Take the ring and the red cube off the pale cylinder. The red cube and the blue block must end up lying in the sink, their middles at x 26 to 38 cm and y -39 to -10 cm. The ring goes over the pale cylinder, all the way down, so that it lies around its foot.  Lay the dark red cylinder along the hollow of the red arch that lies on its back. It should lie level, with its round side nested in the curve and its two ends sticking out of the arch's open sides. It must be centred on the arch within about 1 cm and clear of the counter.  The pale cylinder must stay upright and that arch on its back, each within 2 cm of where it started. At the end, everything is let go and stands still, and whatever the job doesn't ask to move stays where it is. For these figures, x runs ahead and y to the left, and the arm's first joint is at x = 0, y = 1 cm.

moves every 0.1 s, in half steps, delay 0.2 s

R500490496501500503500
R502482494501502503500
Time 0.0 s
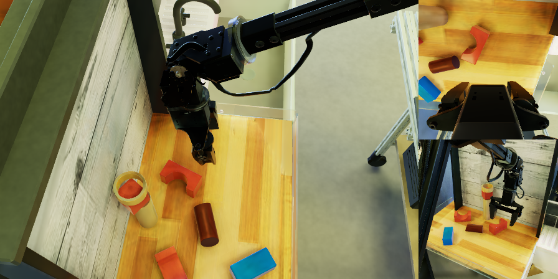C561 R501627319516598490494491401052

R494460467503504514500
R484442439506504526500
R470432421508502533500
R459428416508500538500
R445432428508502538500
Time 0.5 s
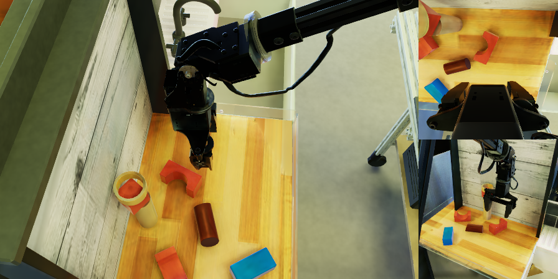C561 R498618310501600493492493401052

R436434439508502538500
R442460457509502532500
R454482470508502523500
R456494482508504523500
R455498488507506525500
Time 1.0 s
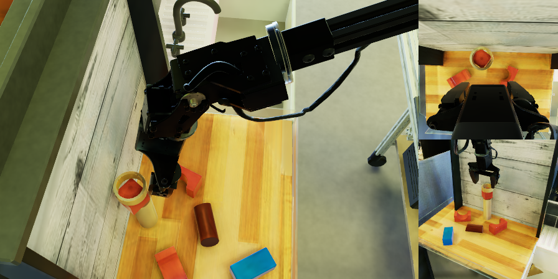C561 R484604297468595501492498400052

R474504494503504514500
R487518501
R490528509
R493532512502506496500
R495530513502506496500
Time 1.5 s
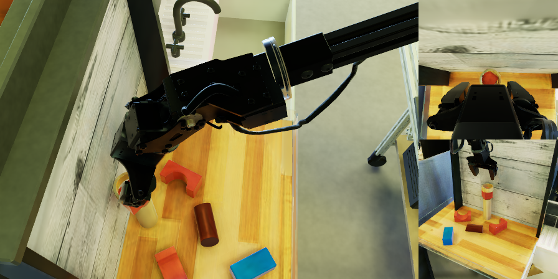C561 R478605295458591502492499400052

R493526512502506496500
R494524515502506496500
R494524515502506496500
R492524514
R495518511
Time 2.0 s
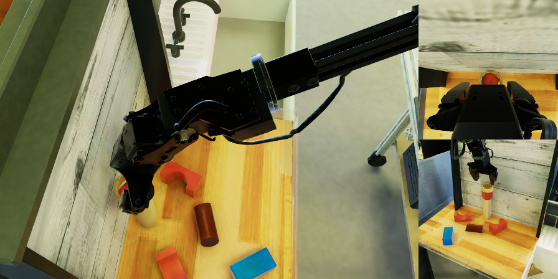C561 R478609295459591503492499400052

R495514511
R498510510
R498508510
R497506512
R498506510
R499506508
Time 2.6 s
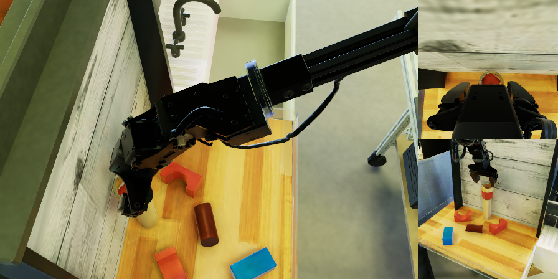C561 R477611295459591503492499400052

R500504506
R498502506
hold
hold
hold
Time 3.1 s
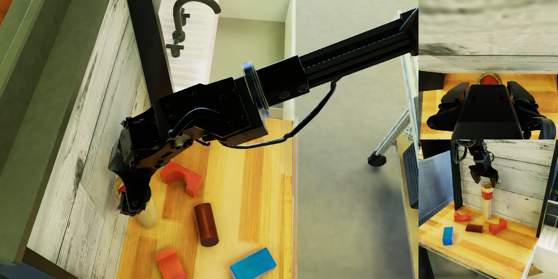C561 R477611296459591504490499400052

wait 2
R498508499
R498514499
R497518501
R496514500
R495516502
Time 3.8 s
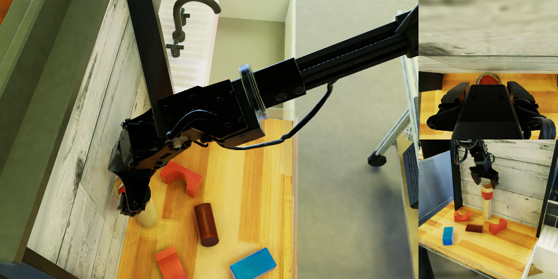C561 R476613296460592504490500401052

R494514500
R497510501
R499504502
hold
R498500499499500502478
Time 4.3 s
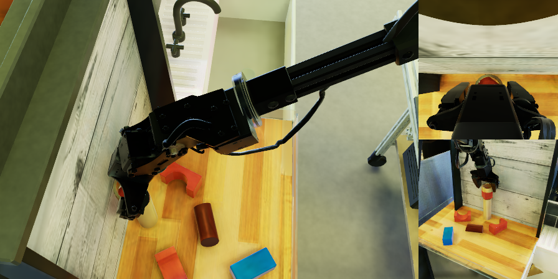C561 R476616296460592504490500401052

R498500499499500502478
R500500500500500500487
R500500500500500500491
R502500501500500500491
R502500501500500500491
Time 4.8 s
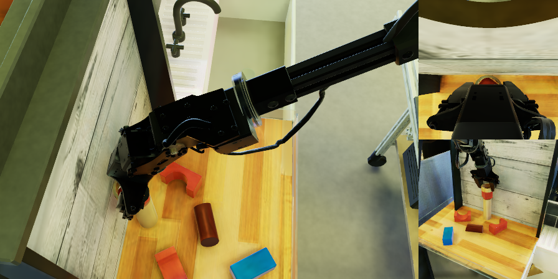C561 R475616296460591504490499401040

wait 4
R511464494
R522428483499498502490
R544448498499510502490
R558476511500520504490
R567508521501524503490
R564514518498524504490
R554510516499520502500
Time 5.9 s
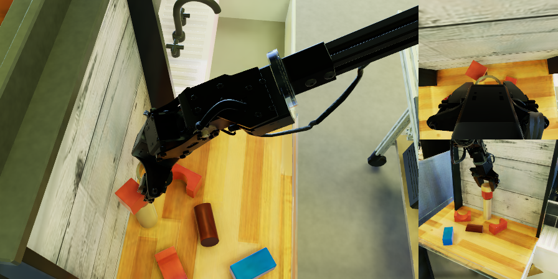C561 R488613302462592511472500404033

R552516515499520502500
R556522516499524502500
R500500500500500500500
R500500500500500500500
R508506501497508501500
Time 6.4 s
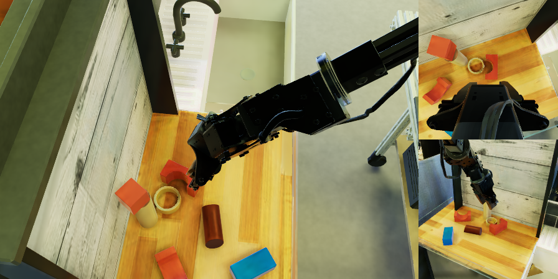C561 R497616306462591517459500409030

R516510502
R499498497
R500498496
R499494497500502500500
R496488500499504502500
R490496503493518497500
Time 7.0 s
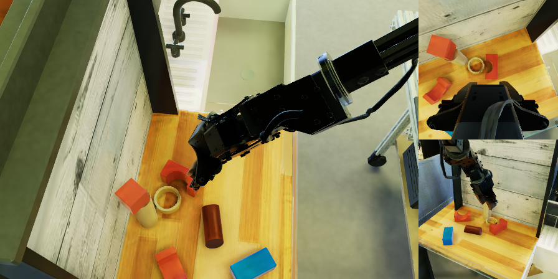C561 R498617306464592517456499410030

R486504498487530495500
R484506496485536494500
R487510499486536492500
R486508498487534495500
R487506501487532495500
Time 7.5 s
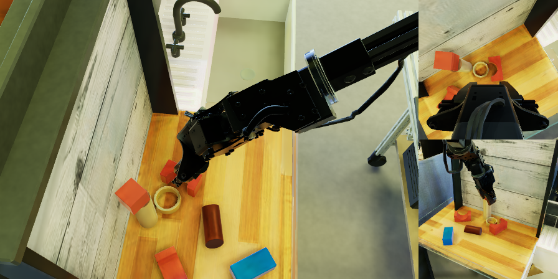C561 R494615305468593516438492422030

R487506499487532495521
R487506501485534494521
R485508500485536494512
R485510500485538494500
R487510501483538493500
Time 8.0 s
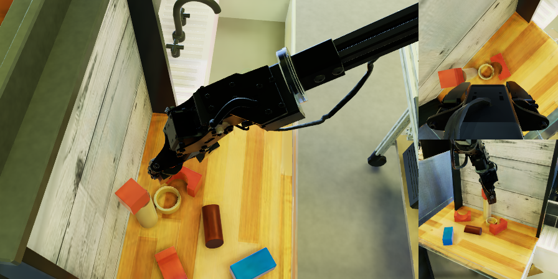C561 R490615304474596513418485445050

R487512499483538493500
R487516501483538493500
R489516500485536494500
R493518501486536492500
R494518500483536493500
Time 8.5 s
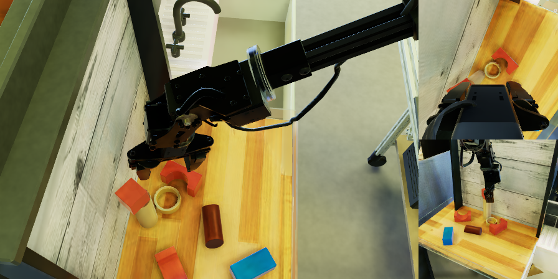C561 R486617304480598507404482477050

R496520500483538493500
R497522501483540493500
R497520501483538493500
R497518501485536494500
R499518502485536494500
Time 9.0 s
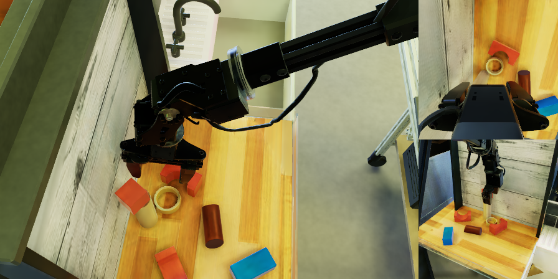C561 R484620303485599499402485511050

R499518502483536493500
R500520500483538493500
R504522502485538494500
R504534500485538494500
R501546498483538495500
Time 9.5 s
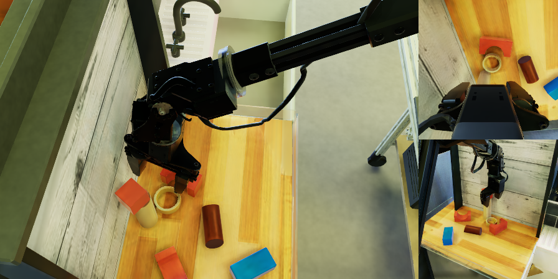C561 R484624303488599491410493544050

R502554496489522495500
R502552496495506496500
R502544494
R500536494
R499526491
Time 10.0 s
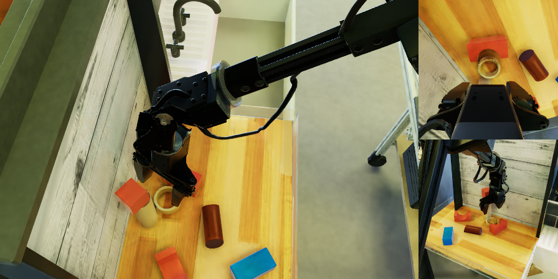C561 R483634303488598486419498558050

R501522492
R499520491
R499518491
R500518489498498499500
R499518491
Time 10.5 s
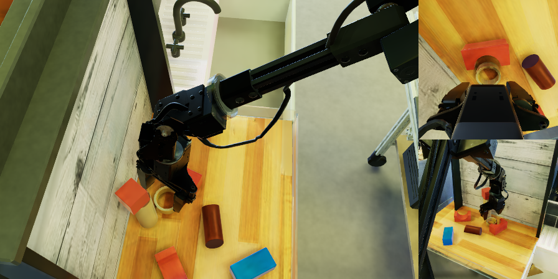C561 R483639303489598486419499559050

R499512493
R499508493
R499504493
R499502493
R499502493
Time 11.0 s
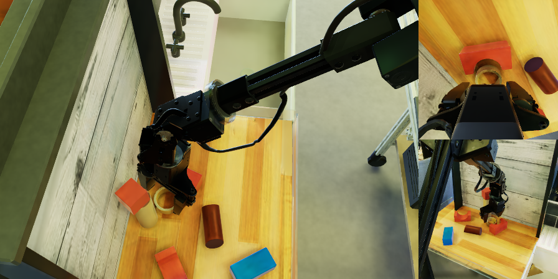C561 R483641303489598486419499559050

R500502496
hold
hold
hold
hold
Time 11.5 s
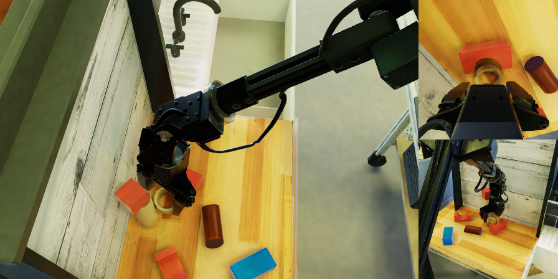C561 R483641303489598485419499559050

R499508502
R498514504
R500516504499502502500
R500514504
R500514506
R502518505
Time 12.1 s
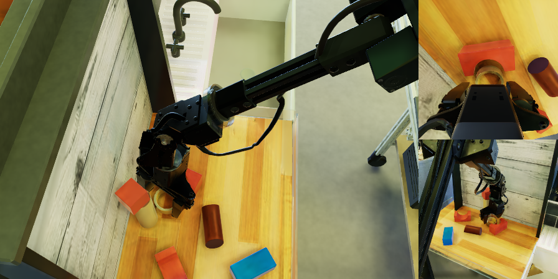C561 R482643303487598485419498559050

R502516505501502498500
R504506502
R502502501
R499500502500502500480
R499498502500502500480
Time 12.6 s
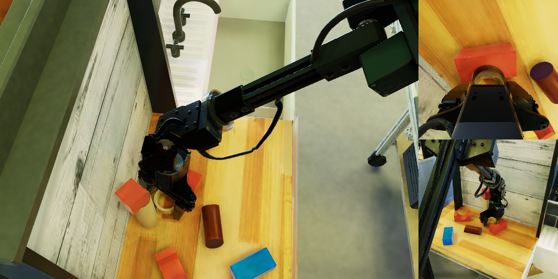C561 R483646303488598485419499558050

R500498500500502500489
R499500502500500500491
R499500502500500500491
R502500501500502500491
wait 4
R500468500
R498436499
R501422503501498503490
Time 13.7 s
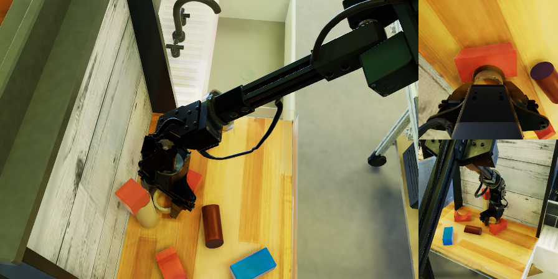C561 R483645303488598485419499559040

R500416504500496504490
R527444518501488503490
R552470532501480503490
R547484532500484500490
R542486535499486502490
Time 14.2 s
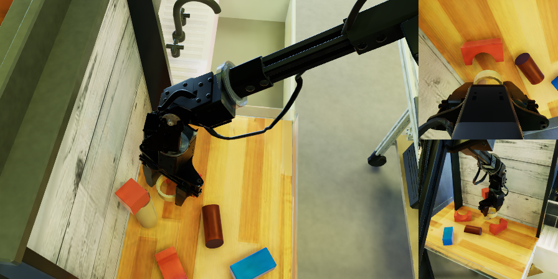C561 R490633305491598484415500552040

R552494536500478504490
R545496532499484502490
R543500533499484502490
R548510535501476503490
R537508526500484500490
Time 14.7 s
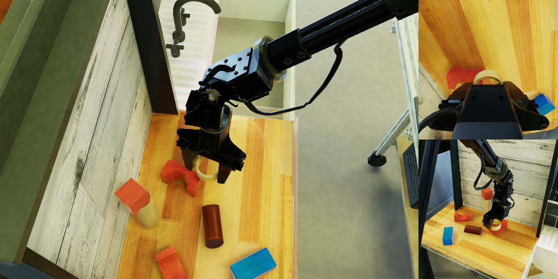C561 R503634313493598483406500535040

R522514520500486500490
R520524515499480502490
R523530512498482499490
R518524509499488497490
R510524506499490497490
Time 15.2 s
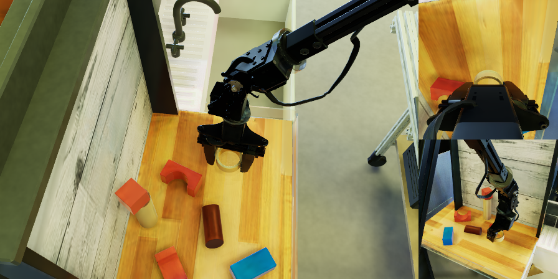C561 R508638316494598482402498521040

R505524504499492497490
R503522503501494498490
R502520501500492500490
R500518500500492500490
R500514500
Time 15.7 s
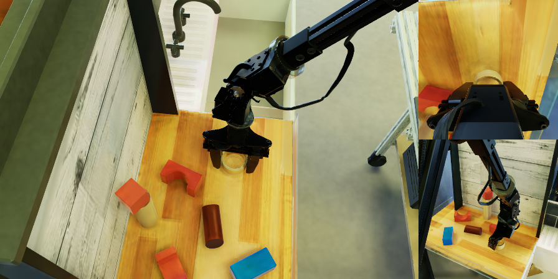C561 R510643317497598482401500514040

R500514500500496500490
R497512501
R498508499
R498504499
hold
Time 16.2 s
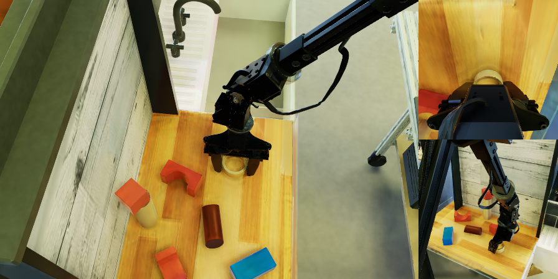C561 R510645317498598482401500512040

hold
R496500500499496502514
R496500500499496502513
R497500501500500500509
R500502500
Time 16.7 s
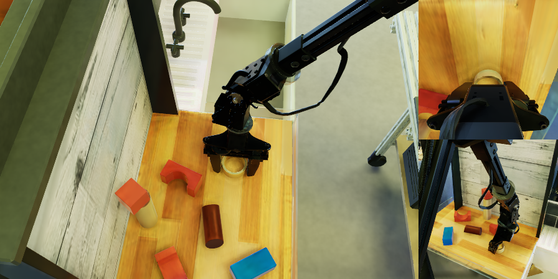C561 R510645317497598482401499511050

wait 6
R500450496506488502500
R497402492510476506500
R486378488515468511500
R476374484518464514500
R465388469521462513500
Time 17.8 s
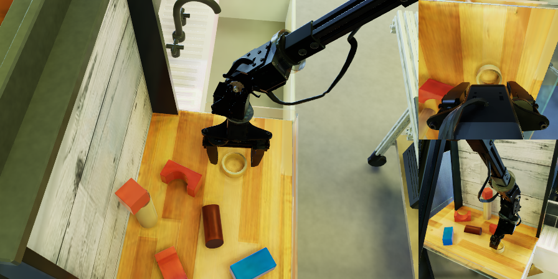C561 R510633318498599487400498500051

R455396458519462512500
R452430448516466509487
R455460445515468506487
R459482447514470503492
R460494449514472502500
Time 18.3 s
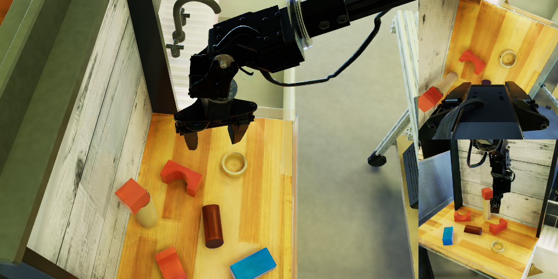C561 R499612311490600500404490473040

R460504449514472502500
R458508448516468502500
R458510448519464501500
R463514453517466501500
R480512464511478500500
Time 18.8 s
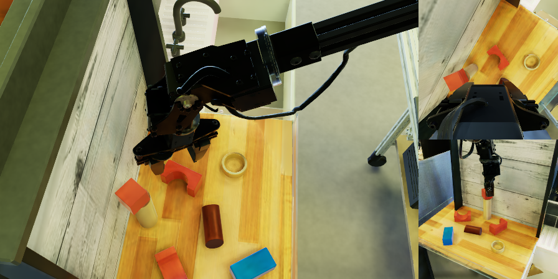C561 R487610302485598509413491452039

R486512471511478500500
R483508473514474502500
R484506476512478503500
R490510477511482500500
R490508481510482502500
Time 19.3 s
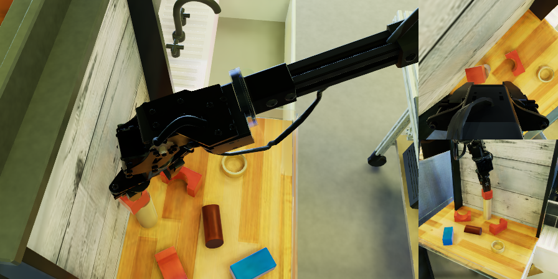C561 R482612296480597515423494437039

R490510481508482501500
R492510484508484501500
R495506487506488500500
R499508491507490499500
R501512492507490499500
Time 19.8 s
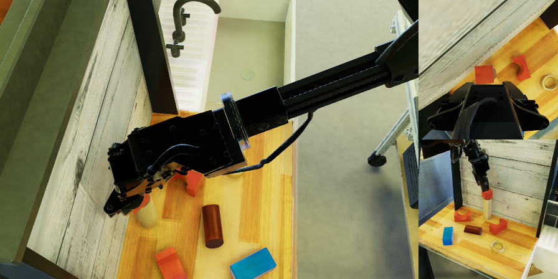C561 R480614293478596518430497429039

R502514494504492500500
R503508493504494500500
R502502494504496500500
R502504494
R502502494
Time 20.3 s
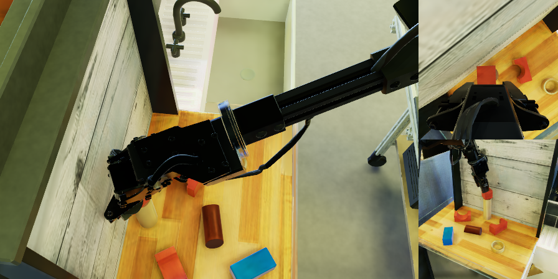C561 R479615293477595519431498427039

R502502494
R502500494
hold
hold
hold
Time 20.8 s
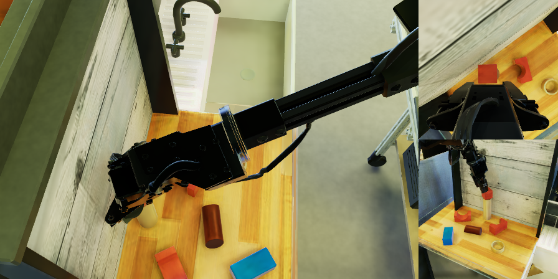C561 R479615292477595520432499426039

hold
R496510505
R494520508
R494524510
R493520512
R494518510
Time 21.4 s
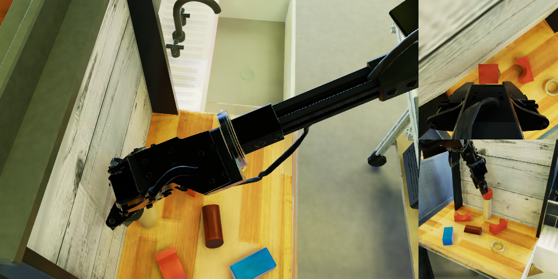C561 R479618292477595520433499426039

R494516510499502502500
R494516510
R495514513
R495510513
R497506512
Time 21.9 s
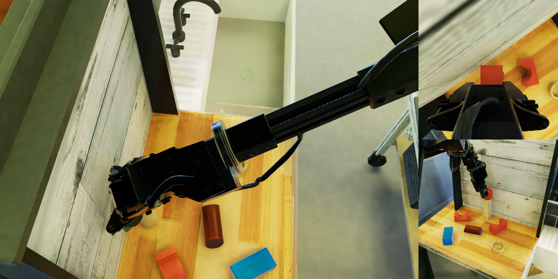C561 R478622292476595520434499425039

R498502510
R497500507500502500481
R497500507500502500481
R499500508500502500489
R500500506500502500491
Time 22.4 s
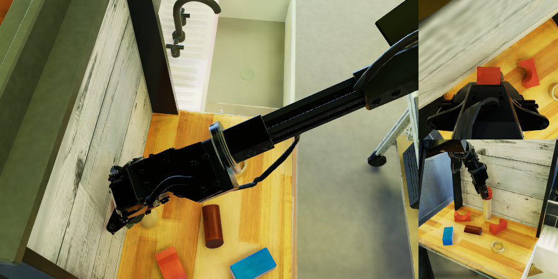C561 R478623293477595520434499425029

R498498506500502500491
R498498506499502502491
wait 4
R510464496499498502490
R521430487499496502490
R527446518500490500490
R528466542497480503490
R531488562497482501490
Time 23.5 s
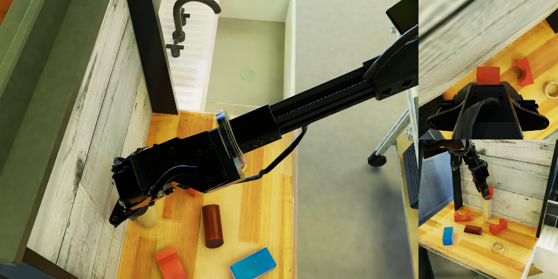C561 R481617295476595520436500423029

R518486551497492501490
R520490547497490501490
R527500550497480503490
R533504552497480501490
R531502562497484501490
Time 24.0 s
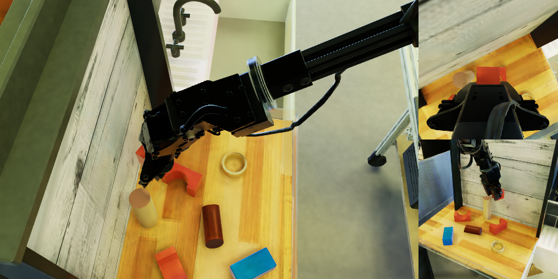C561 R487618308474595516450501413029

R532504565497482501490
R531504560497484501490
R531504562498484504490
R532506565498482504490
R531504562497484501490
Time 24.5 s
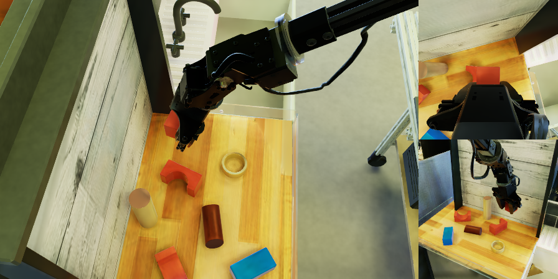C561 R495621323471595511468501405029

R528504563497486501490
R530506564497484501490
R534514566497484501490
R533520567497484501490
R534522566498486499490
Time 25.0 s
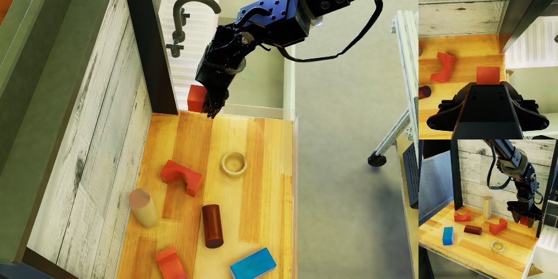C561 R502625338470595504487500401029

R531530560498486499490
R530540558496484498490
R531546551494486498490
R524554547496484498490
R520560541498482499490
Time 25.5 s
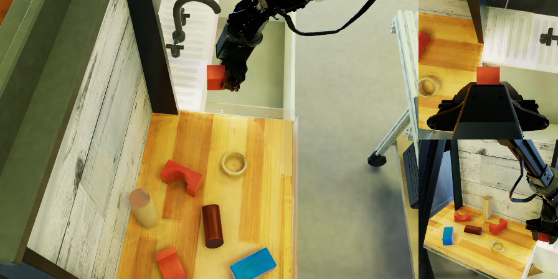C561 R509631353470595498506500400029

R517560533498484499490
R514564525498482499490
R510572519497478501490
R510568513496480498490
R508568507496478498490
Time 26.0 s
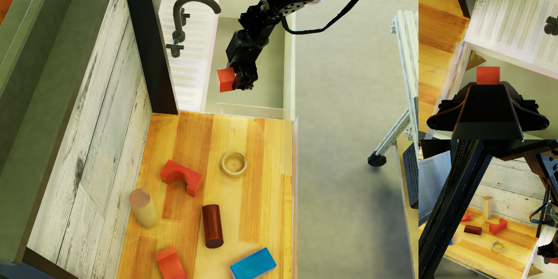C561 R512646361470595493526501403029

R504562502496474498490
R503552497496480498490
R502544494496484498490
R496536494498486499490
R496530494497488501490
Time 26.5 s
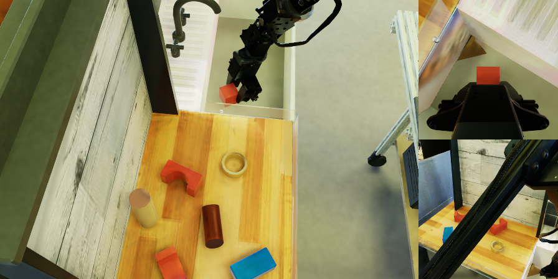C561 R514659364473595487544501410029

R497526490497490501490
R497520492498492499490
R496518494498492499490
R494516493497490501490
R497512492497492501490
